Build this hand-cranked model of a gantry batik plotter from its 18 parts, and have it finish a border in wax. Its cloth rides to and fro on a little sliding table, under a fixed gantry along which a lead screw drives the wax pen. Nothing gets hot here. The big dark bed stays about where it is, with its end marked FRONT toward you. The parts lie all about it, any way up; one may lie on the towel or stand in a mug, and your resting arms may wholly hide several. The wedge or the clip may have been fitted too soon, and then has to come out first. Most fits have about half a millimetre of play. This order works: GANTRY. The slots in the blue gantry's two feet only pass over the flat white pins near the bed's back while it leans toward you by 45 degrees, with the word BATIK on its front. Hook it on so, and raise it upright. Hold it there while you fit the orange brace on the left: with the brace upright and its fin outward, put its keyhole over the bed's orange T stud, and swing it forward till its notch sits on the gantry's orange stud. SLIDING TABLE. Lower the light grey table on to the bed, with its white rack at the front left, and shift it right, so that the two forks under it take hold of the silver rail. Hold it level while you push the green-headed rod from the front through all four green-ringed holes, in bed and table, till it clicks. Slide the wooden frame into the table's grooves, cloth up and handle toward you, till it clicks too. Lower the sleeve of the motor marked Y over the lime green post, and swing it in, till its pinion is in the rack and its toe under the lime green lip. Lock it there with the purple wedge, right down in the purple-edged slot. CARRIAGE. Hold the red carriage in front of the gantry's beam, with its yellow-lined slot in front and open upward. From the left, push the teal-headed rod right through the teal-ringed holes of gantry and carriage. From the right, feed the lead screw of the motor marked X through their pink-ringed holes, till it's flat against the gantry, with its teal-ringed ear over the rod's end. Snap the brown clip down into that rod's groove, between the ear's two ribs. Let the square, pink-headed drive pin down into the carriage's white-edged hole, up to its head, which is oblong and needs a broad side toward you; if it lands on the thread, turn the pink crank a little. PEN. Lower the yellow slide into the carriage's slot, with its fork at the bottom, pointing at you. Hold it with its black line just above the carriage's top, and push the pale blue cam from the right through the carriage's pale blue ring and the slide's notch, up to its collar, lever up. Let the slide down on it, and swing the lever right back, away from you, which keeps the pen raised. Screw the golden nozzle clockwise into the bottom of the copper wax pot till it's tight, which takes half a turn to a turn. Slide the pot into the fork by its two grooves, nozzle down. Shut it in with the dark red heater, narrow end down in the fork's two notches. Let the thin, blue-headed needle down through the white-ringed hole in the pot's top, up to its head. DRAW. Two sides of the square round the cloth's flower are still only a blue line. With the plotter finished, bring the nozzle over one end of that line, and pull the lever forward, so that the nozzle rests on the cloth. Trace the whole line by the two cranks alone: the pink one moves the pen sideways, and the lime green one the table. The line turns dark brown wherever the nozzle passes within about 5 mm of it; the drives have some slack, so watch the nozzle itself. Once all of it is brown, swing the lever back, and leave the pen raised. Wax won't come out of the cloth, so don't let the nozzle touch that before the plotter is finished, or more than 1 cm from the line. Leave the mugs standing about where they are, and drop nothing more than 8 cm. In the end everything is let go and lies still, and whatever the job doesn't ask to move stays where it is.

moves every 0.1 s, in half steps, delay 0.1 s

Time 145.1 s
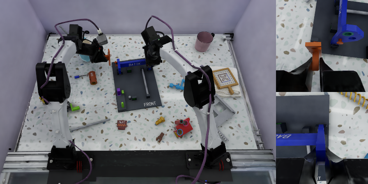C561 R516717411491590542599501517012 L462715419582552524529499404012

L531506520510506482490
L529502513508506486490
L528498510508506486490
L527498508507506488490
